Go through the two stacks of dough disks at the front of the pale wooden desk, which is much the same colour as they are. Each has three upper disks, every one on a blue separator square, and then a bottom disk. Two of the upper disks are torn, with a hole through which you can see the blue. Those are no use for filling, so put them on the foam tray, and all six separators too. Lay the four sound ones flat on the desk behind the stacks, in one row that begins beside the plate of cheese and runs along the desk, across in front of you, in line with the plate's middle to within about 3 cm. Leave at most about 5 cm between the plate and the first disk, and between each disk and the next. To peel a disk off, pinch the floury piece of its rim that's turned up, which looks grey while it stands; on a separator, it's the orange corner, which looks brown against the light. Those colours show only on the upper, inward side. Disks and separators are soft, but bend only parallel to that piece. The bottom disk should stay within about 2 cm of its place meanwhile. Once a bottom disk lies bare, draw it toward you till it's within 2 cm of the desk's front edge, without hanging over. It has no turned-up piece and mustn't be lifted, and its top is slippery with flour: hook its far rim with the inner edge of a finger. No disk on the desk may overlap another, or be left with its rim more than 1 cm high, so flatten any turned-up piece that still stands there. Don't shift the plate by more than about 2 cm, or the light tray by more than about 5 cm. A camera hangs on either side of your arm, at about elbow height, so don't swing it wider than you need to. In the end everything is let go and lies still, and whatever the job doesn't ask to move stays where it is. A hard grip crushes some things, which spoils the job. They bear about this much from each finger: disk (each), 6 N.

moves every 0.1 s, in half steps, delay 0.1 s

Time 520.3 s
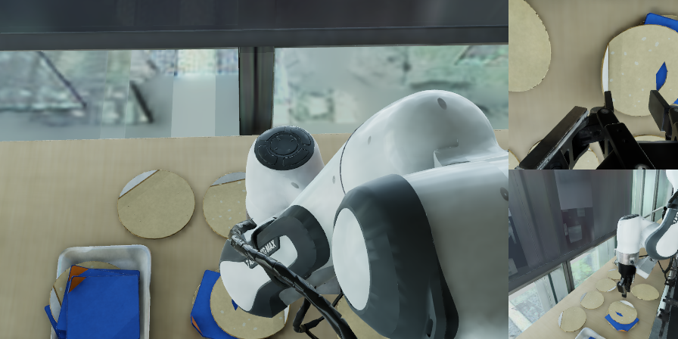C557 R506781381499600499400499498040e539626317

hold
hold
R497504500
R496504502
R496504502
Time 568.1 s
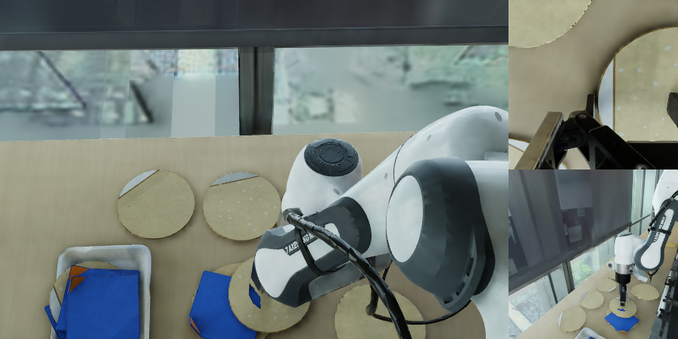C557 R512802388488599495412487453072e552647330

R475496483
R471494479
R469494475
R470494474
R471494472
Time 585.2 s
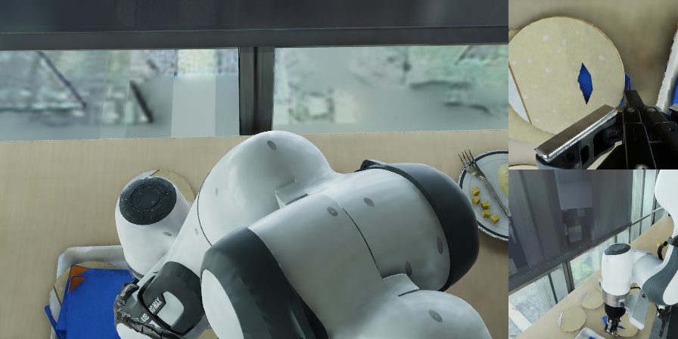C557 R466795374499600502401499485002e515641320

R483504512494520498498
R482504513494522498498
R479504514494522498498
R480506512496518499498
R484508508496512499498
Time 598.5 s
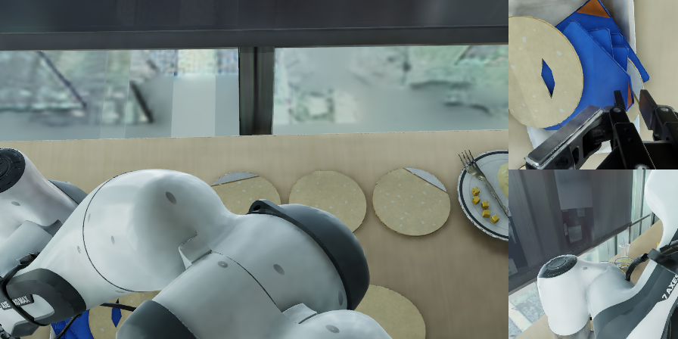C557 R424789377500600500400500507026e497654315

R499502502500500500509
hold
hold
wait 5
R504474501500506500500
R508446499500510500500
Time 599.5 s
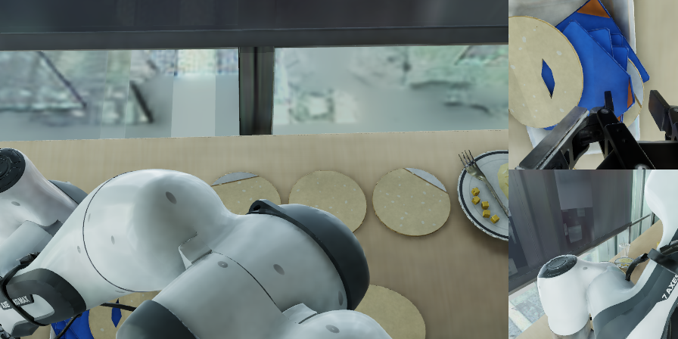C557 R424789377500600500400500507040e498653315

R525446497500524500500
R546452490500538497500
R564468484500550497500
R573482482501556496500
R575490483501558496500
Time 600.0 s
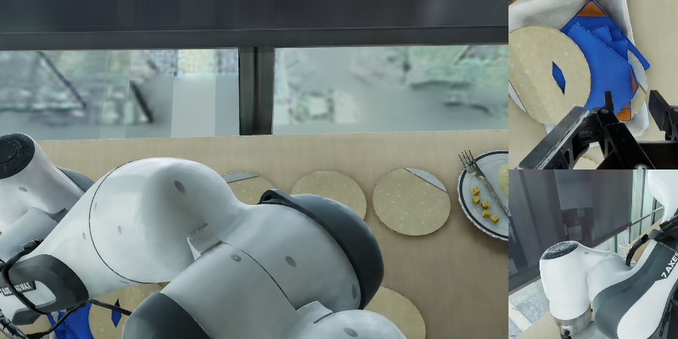C557 R428783378499600499403499524040e500648314

R572492483502558497500
R571490485504558498500
R568488485504560498500
R568488485504560498500
R567486487504560498500
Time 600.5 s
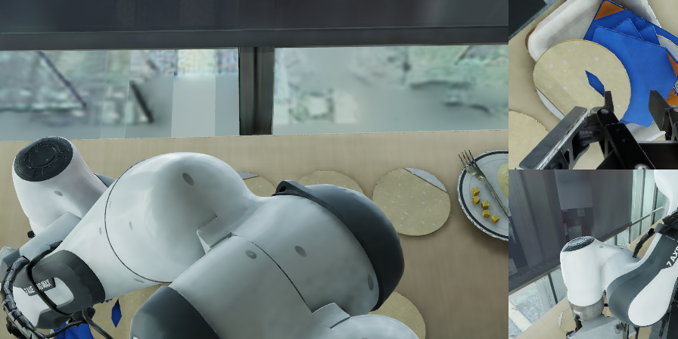C557 R439784376499600497416501555040e502642313

R565486485505558497500
R565486485505558497500
R564486484505558497500
R562488486505560497500
R566492488507560498500
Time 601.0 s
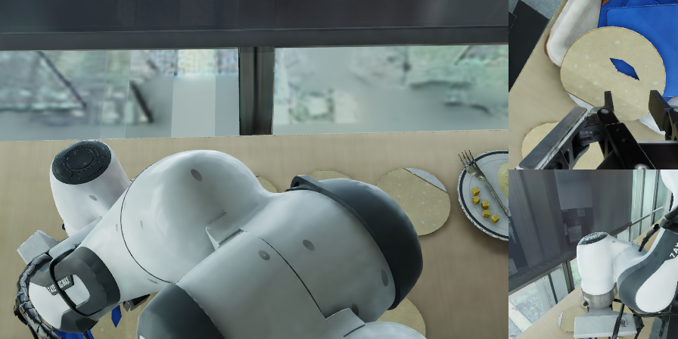C557 R450784375500600497440502580040e504638311

R567498489506558499500
R566510491504554498500
R562518493504550498500
R554520497504542498500
R544518499506534499500
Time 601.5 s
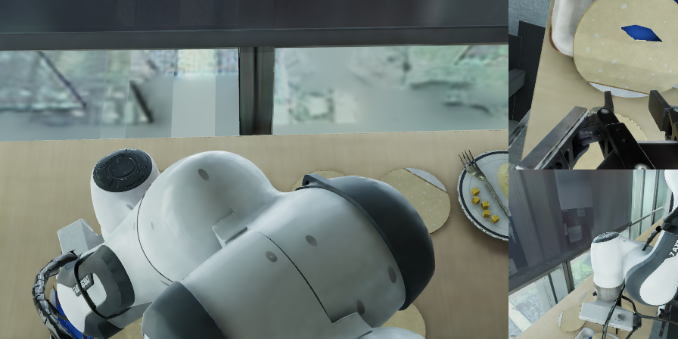C557 R462787374500600497468502595040e505635310

R534518502506528499500
R526518503506524499500e490506497
R522516505504520498500
R518518507504518498500
R515518507505516497500
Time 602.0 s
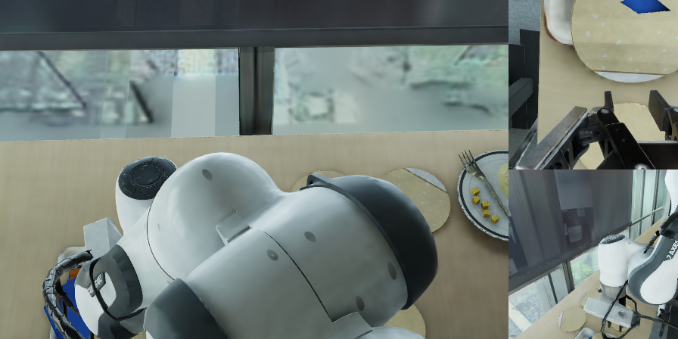C557 R467790373499600497481503598040e506636311

R513518506507516498500
R513518506507516498500
R511514506506512499500
R506508505504508498500
R503504505504508498500
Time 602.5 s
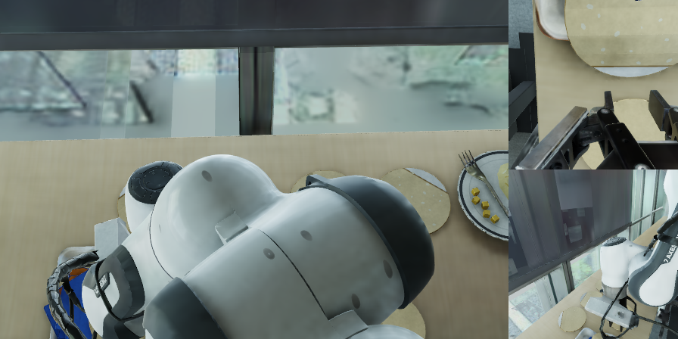C557 R470792373499600498486502599040e505637311

R502502507504506498500
R502502507504506498500
R502502507504506498500
R501502506504506498500
R500504503
hold
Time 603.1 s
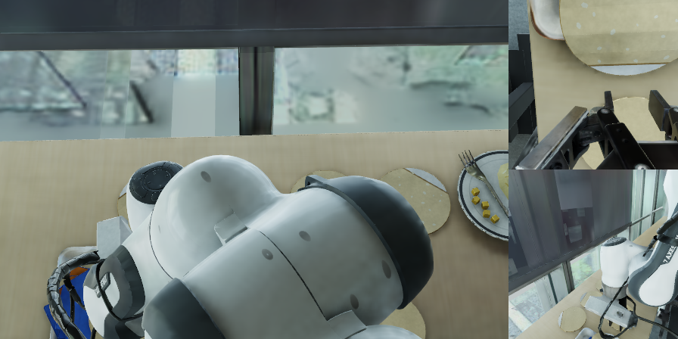C557 R470792374499600499489501599040e505637311

hold
hold
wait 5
R500512500500496500500
R500524500
R499532502
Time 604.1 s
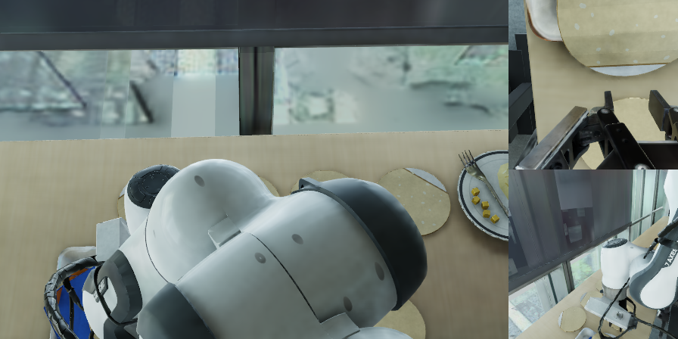C557 R470793374500600500490500600040e504638311

R498536503500494500500
R493528505
R492524507
R489520507
R489522507
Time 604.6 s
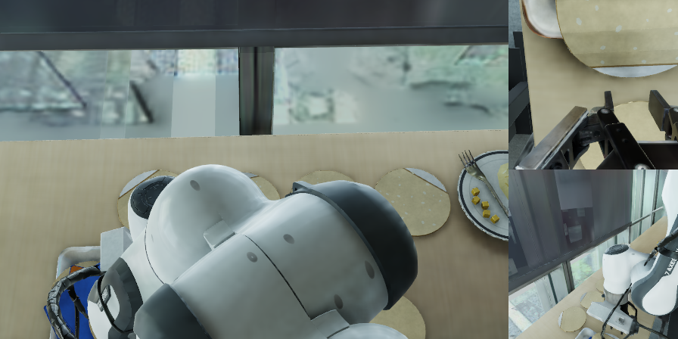C557 R471798373501600500489500599040e503641312

R489522507
R489520507
R488518506
R488514506
R488510506
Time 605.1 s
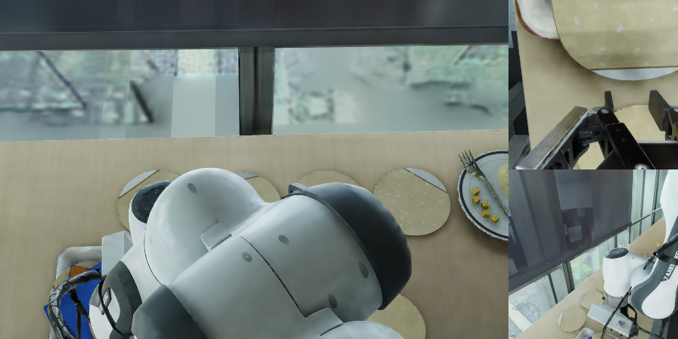C557 R471801373501600500489500599040e502643313

R488506506
R488504506
R488504506
R489504504
R495504503
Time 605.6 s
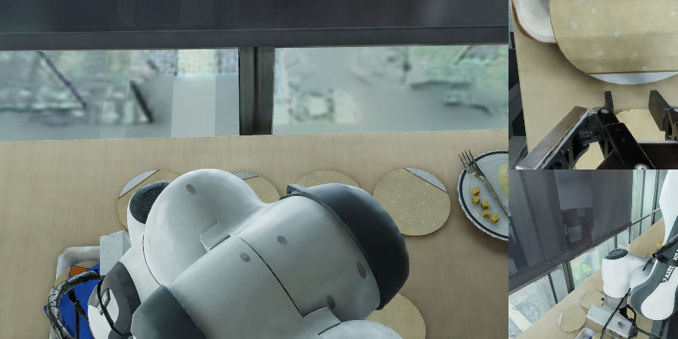C557 R470801374501600500489500599040e502644314

R499504502
hold
hold
hold
hold
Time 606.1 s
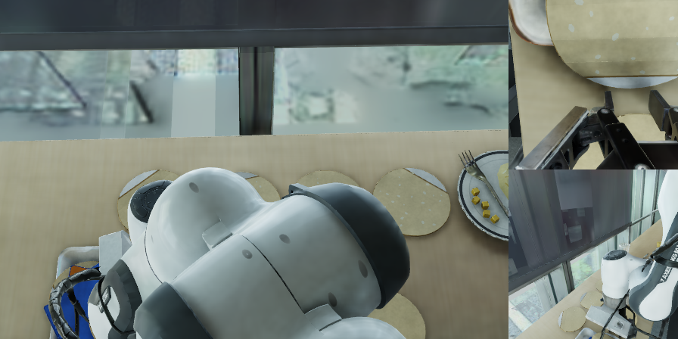C557 R470802375500600500487500599040e503645314

R500498497
R500498497
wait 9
R496498499
R488498498
R481492498
R474488497
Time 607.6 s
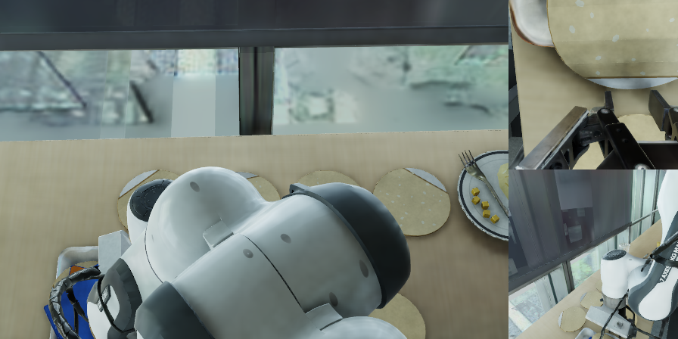C557 R469802374500600499487501599040e503645314

R470482496
R468476498
R468474498
R471472498
R468478498
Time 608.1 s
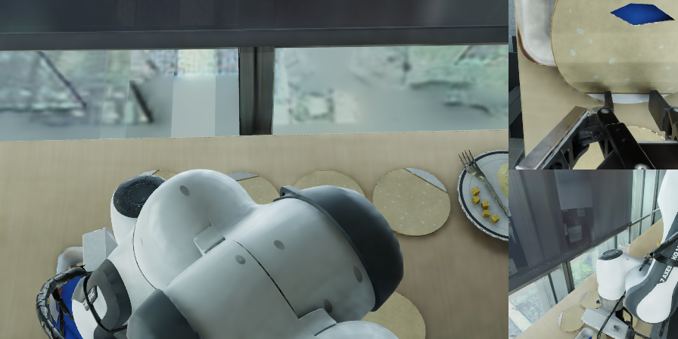C557 R464799374499600499485501599040e501644313

R466486498
R476492499501506498500
R487496500501506498500
R497498500502506497500
R502500501502506497500
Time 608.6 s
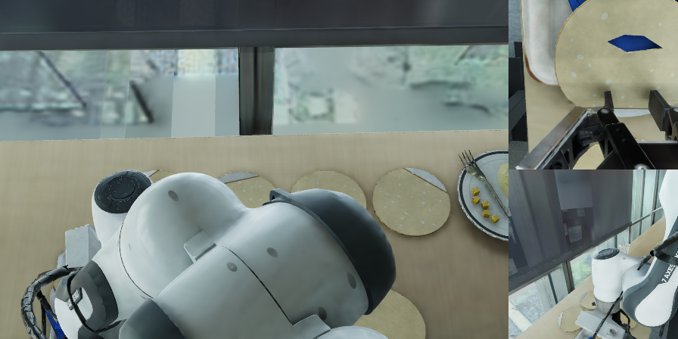C557 R459797374499600499485501599040e500643312

hold
R502492501502504497540
R502484501501504498540
R517486501501502498540
R534486499501502498537
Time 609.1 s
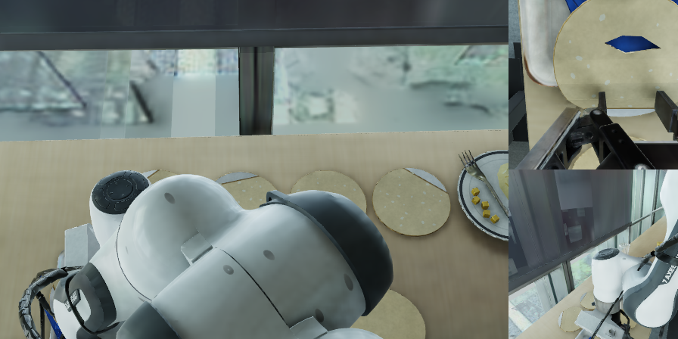C557 R459797374499600500487500599056e500643311

R552498495501502498528
R559508490500500500520
R552510490500500500511
R535516495
R518518497502496504500
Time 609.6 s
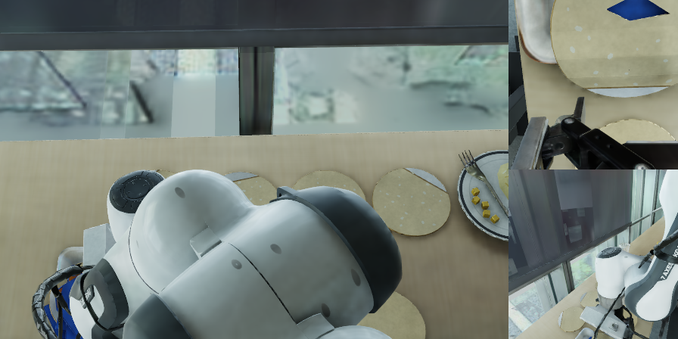C557 R466798374502600498490502599089e501643312

R507522498503494505500
R503520500503494505500
R500524500503496505500
R500526500503496505500
R497528500503496505500
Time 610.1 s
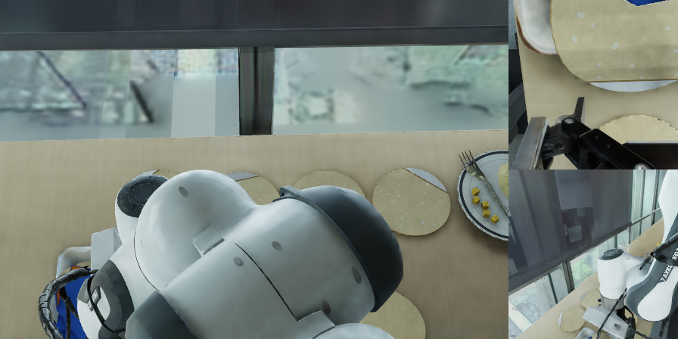C557 R468800374502600498489502599089e501644313

R496528502503496505500
R495526503503496505500
R492524507503496505500
R491518508503496505500
R491514508503496505500
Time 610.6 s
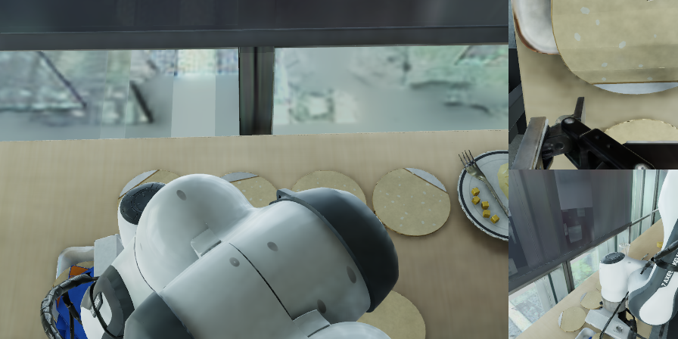C557 R469803373503600498489502599089e501646313

R491512508503496505500
R491512508503496505500
R491512508503496505500
R493512505503496505500
R496508505
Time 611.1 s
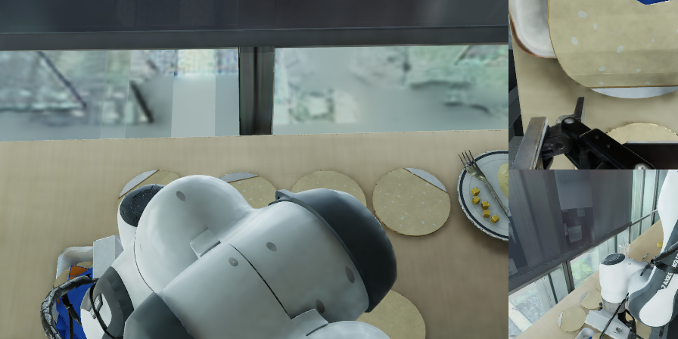C557 R468804373502600499488501599089e500646314

R500504503
hold
hold
R498496499
R497498498
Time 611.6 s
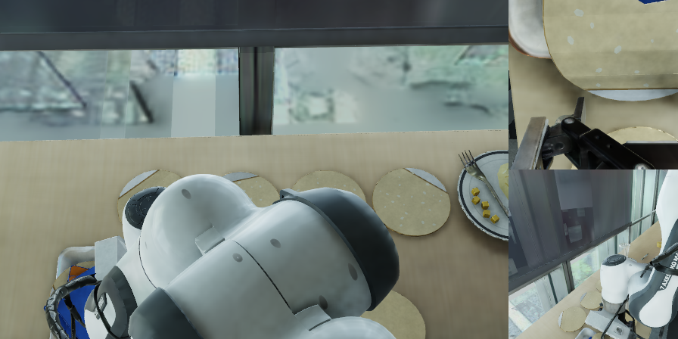C557 R468805374500600500487500599089e501647315

hold
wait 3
R494498498
R485498496
R477490497
R474484497
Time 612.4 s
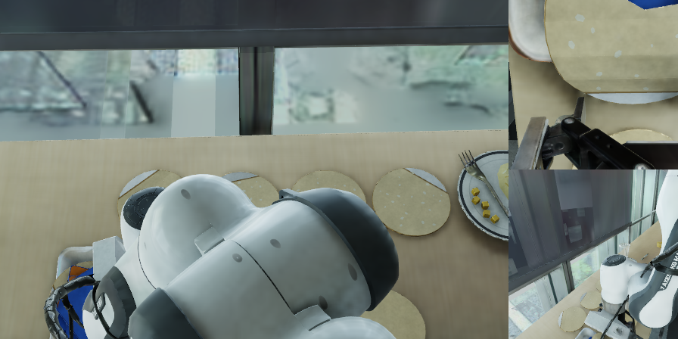C557 R467805374500600500487500599089e501647315

R474476497
R475472496
R477474494497504498500
R475478493495506496500
R473482492495506496500
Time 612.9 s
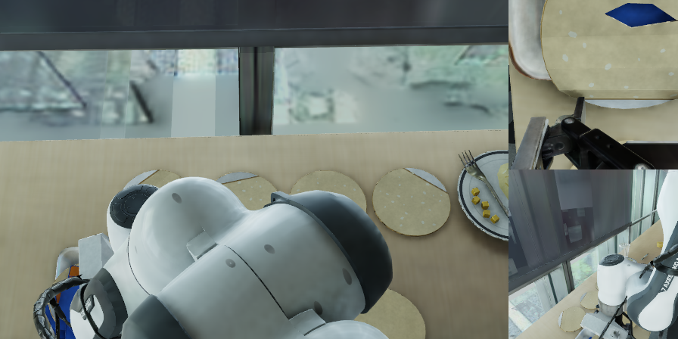C557 R462803375498600502485498599089e500647313

R473488492495506496500
R482490491497506495500
R489494491497506495500
R496496492497506495500
R502496494498506496500
